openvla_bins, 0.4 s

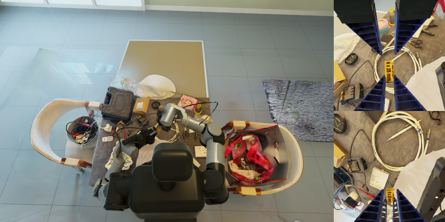R -39 115 1295, -13 30 95, 62 77 -15, 25. L -79 148 1307, 59 -27 76, 58 80 -16, 16. Camera 1401, -1 -47 -88

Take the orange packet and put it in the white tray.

129 127 127 128 128 128 63 128 128 128 128 128 128 0
